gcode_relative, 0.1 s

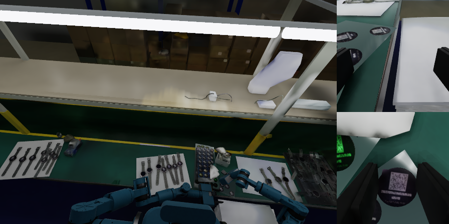R 478 -356 16, 24 18 -95, 62 -78 1, 31. L 344 -318 15, 10 -96 -27, -100 -10 0, 72. Camera -73 59 1272, 70 5 -71, 9 -100 3

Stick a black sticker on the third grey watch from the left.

T1 G91 G1 X1.7 Y0.0 Z2.6 A0.0 B0.0 C0.0 S24.0
